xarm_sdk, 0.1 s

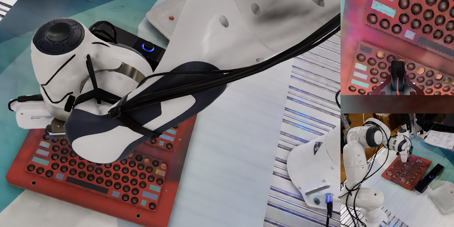R 566 154 40, 0 1 -100, -90 -44 0, 0. Camera 385 415 733, 1 -50 -87, -93 -31 18
arm.set_servo_cartesian([566.1, 153.7, 40.3, -179.8, 0.7, -63.7])
arm.set_gripper_position(0)

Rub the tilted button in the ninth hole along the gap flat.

arm.set_servo_cartesian([559.1, 151.4, 34.4, -179.9, 0.0, -63.3])
